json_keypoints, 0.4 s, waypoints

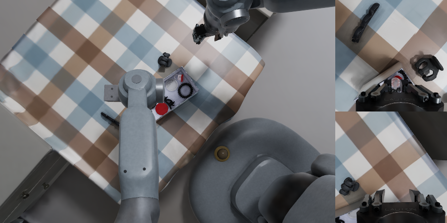R 457 -222 111, 0 1 -100, -62 -79 -1, 52. L 483 37 25, 0 0 -100, 64 -77 0, 18. Camera 373 57 952, 4 -4 -100, -76 -65 0
{"right": {"points": [456.7, -222.9, 231.4, 479.1, -194.0, 111.6, 434.9, -250.3, 111.1]}, "left": {"points": [482.2, 37.2, 145.3, 494.6, 22.5, 25.4, 470.5, 51.5, 25.3]}}

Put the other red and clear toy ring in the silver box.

{"right": {"points": [456.4, -223.0, 231.2, 479.1, -193.7, 111.4, 434.4, -250.7, 110.9]}, "left": {"points": [481.7, 37.1, 140.8, 498.5, 17.4, 20.7, 464.6, 57.8, 20.9]}}
